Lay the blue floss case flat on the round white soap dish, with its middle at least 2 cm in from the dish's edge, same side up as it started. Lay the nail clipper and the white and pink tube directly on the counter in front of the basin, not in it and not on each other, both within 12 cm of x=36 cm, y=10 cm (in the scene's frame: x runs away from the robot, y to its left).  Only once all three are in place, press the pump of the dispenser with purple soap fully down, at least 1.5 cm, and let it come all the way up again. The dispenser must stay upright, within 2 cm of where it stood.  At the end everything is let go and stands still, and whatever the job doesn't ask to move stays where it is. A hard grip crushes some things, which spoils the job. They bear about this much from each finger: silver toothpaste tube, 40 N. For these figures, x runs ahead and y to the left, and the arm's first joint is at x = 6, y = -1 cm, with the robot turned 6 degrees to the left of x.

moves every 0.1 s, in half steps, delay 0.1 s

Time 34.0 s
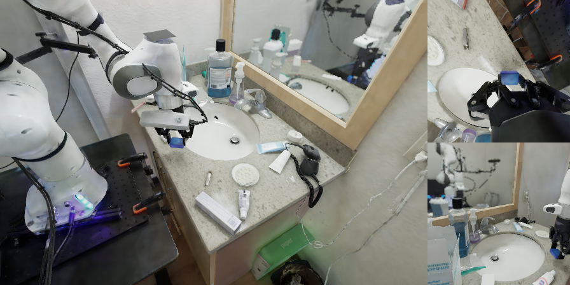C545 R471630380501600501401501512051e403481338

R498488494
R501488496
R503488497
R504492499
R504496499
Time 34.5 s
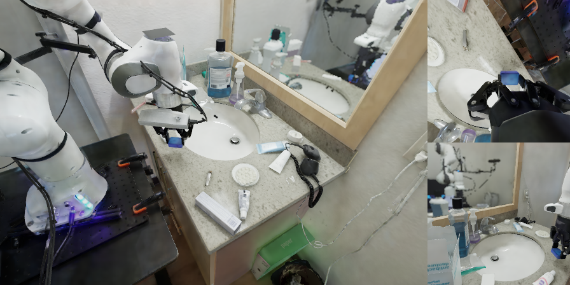C545 R471629380500600500401500512051e401481337

hold
hold
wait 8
R530500488
R558498476
R554500477
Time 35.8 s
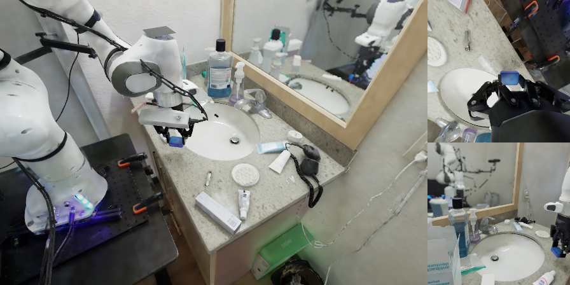C545 R475628378501600500401501514051e402481337

R565500472499500502490
R571502470499500502490
R584500467499500502490
R565502474
R567502473501500502490
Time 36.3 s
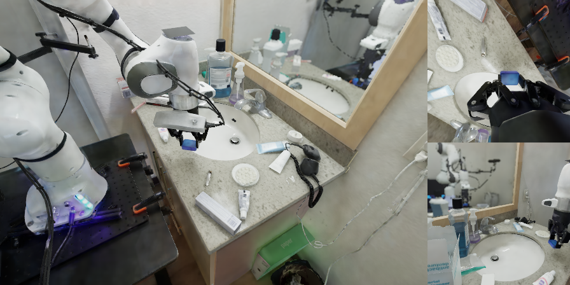C545 R486627373501600500402501518051e408481339

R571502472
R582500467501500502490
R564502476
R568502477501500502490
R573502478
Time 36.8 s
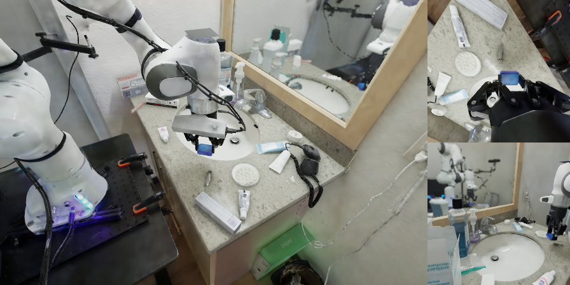C545 R499626367501600499402501521051e415482341

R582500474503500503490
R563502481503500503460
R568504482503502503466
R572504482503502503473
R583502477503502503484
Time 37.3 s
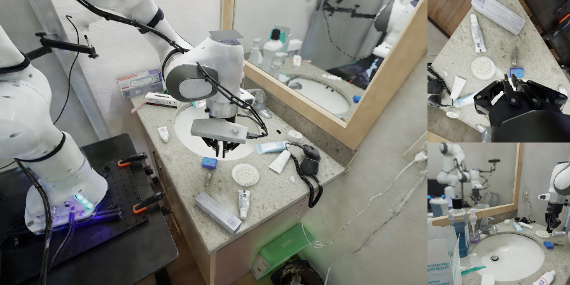C545 R513624360501600498403501524003e424485343

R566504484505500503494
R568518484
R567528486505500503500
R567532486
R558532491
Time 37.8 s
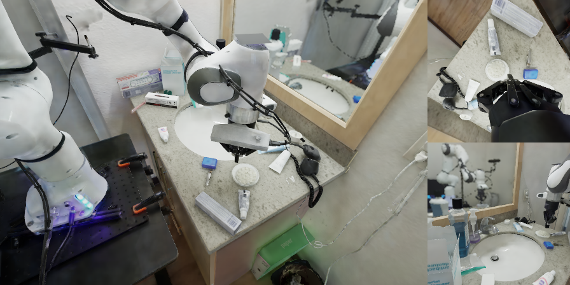C545 R525626356501600499404501527000e431487345

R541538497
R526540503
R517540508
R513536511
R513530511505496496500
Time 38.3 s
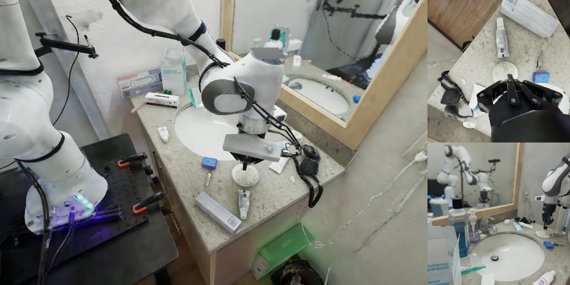C545 R529632353498600498404499527000e439491347

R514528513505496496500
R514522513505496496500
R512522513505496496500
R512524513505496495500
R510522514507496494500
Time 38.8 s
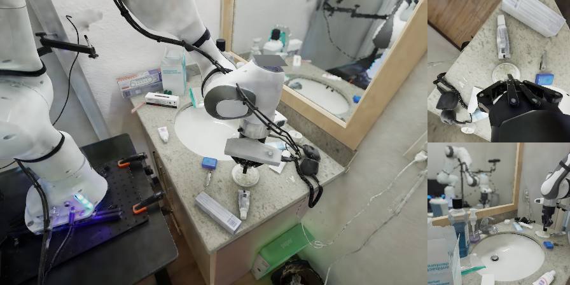C545 R529635353498600497404499527000e442493348

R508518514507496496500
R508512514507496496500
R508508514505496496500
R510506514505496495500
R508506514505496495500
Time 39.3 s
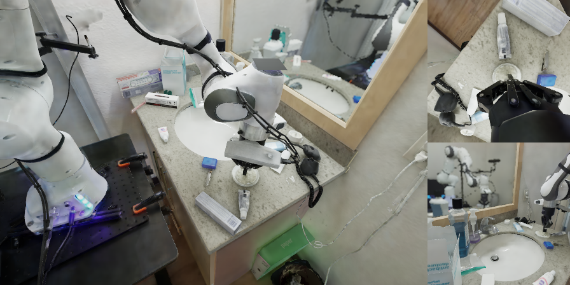C545 R530636354499600498404499527000e443494348

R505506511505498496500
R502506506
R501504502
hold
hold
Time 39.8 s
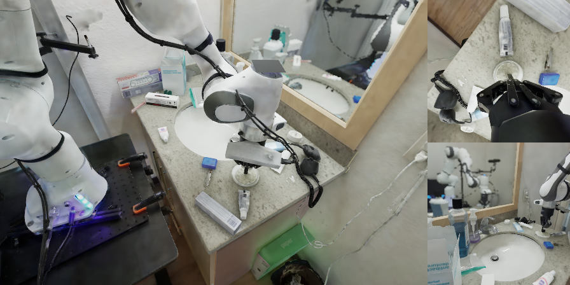C545 R531637355500600500403500526000e443494349

hold
hold
R492474502500498500540
R488450503500498500540
R462438514500496500540
R434434522501496502540
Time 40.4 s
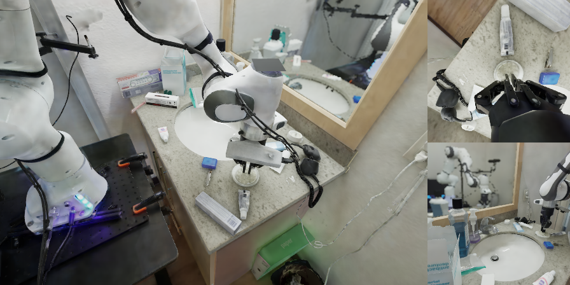C545 R532635355501600501403501526023e441493348

R416442525499496502540
R398456528497496503540
R388468530497498503530
R390478530497500503520
R398484528496500501511
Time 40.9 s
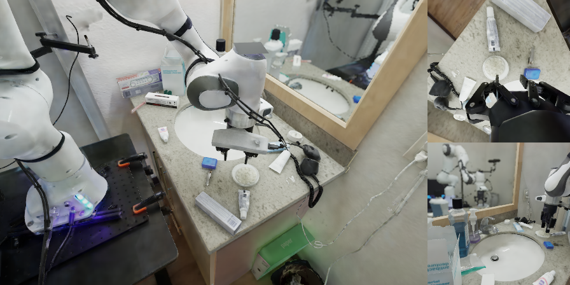C545 R518629361500600501402499521072e431487346

R411486524
R423488521
R434488518498502499500
R446488515
R459494511
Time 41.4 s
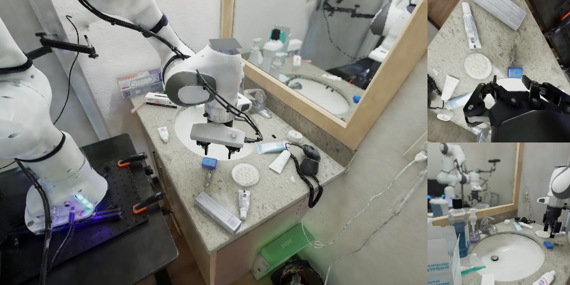C545 R506629365499600501402498520073e424485344

R469498506
R472502505
R475504507
R477506508
R477506508
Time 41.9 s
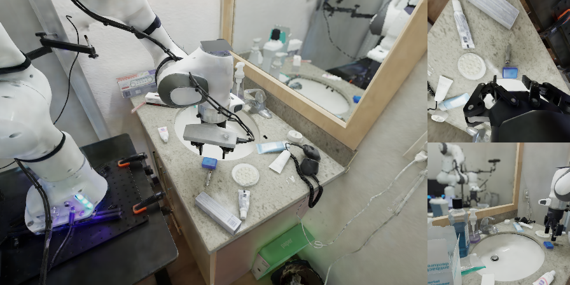C545 R502631366499600501402499520073e422484344

R481504507
R487500506
R491498505
R493496504
R493496504
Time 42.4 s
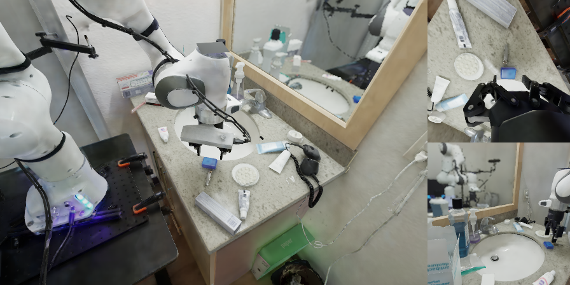C545 R501632366499600501402499520073e422484344

R491496505
R492496502
R494494500
R497494497
R499494496
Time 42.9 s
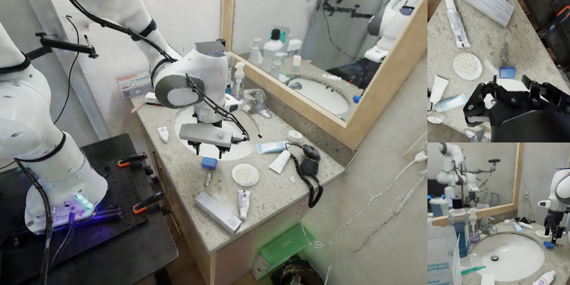C545 R500632367500600500402500521073e422484344

R499494496
hold
hold
hold
hold
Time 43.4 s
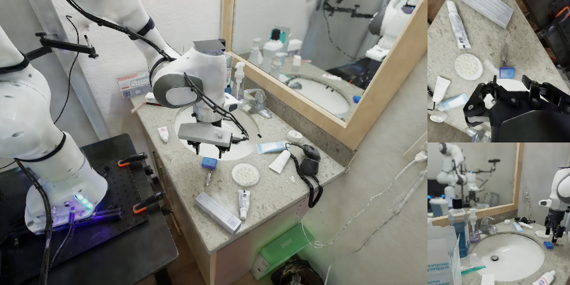C545 R500631367500600500402500522073e421484344

hold
R502520501
R504534501
R507544502500502500500
R509550502
R509550504
R507546504
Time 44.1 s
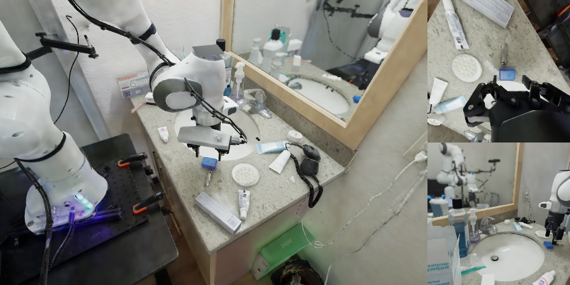C545 R500635366500600499402501522073e424485345

R508540506
R508536506
R510532508
R506530507
R504528507
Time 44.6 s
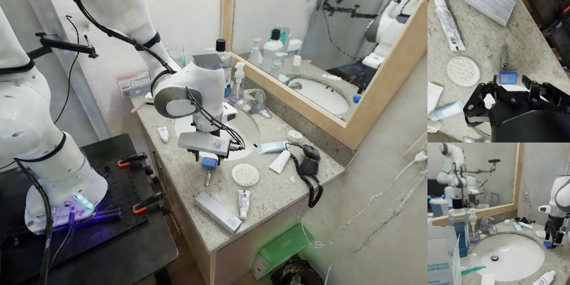C545 R499639366500600499403501523073e428486347

R504522507
R504520507
R506516507
R506516507
R506514507
R506514507
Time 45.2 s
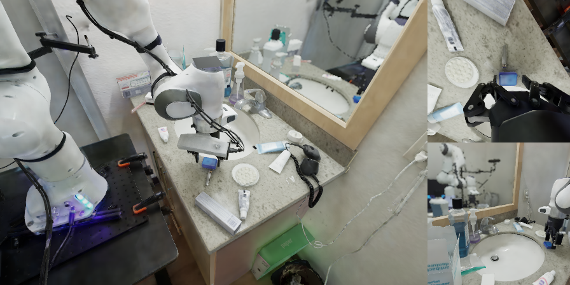C545 R499641366500600499403500523073e429487348

R505514505
R507510502
R508506500
R508502500
R506498498
